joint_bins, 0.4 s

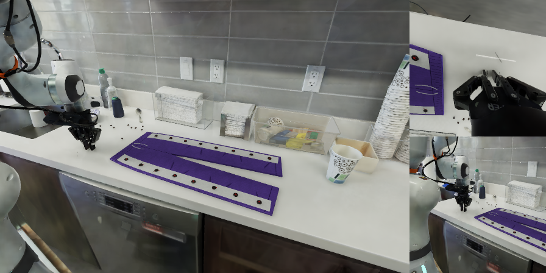R joints 24 12 16 -134 -7 146 25, 392 339 13, 0 -1 -100, -35 94 -1, 24. Camera 28 -467 481, 74 47 -49, 55 -84 1

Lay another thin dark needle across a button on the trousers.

128 127 128 127 129 128 128 0
